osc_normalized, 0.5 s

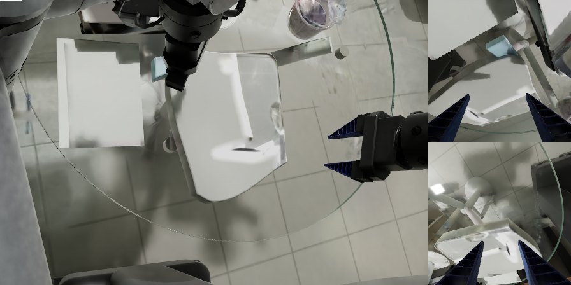R 252 -287 134, 9 16 -98, -96 28 -4, 56. L 418 -12 121, -1 -24 -97, 91 -41 9, 91. Camera 147 195 720, 19 -37 -91, -8 -93 36

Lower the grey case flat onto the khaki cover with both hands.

done
